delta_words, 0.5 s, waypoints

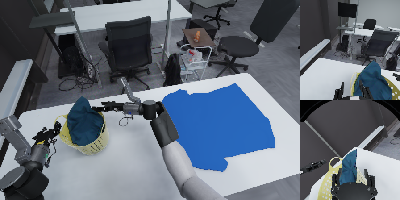R -249 576 409, -96 18 19, 26 58 77, 70. L -419 548 279, -32 43 84, 91 -12 40, 47. Camera 794, 0 79 61, 100 0 0

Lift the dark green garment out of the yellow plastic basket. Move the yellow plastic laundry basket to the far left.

R left 9 away 2 tipaway 0 close 1 L right 2 down 1 tipaway 0 close 1
